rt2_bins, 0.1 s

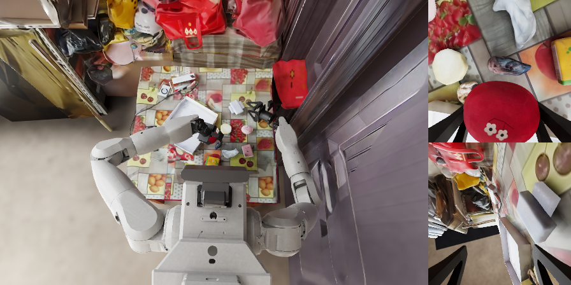R 681 -197 111, 59 77 -26, -26 -13 -96, 73. L 492 20 100, -1 -36 -93, -91 39 -14, 66. Camera 21 -1 1416, 32 1 -95, 2 -100 0

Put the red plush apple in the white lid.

0 128 128 131 127 129 129 44 128 128 128 128 128 128 102
